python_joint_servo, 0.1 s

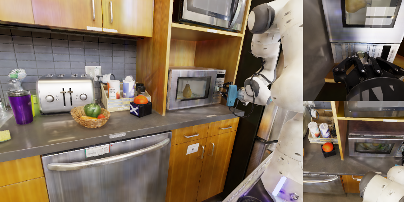R joints -30 28 -26 -125 138 107 -63, 525 -478 137, 97 -23 -4, 4 1 100, 32. Camera -33 616 349, 75 -60 -28, -61 -79 5
arm.servo_j([-0.518, 0.484, -0.452, -2.187, 2.414, 1.869, -1.107])
arm.gripper.move(0.032)

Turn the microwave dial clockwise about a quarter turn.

arm.servo_j([-0.598, 0.465, -0.372, -2.182, 2.373, 1.899, -0.501])
arm.gripper.move(0.000)
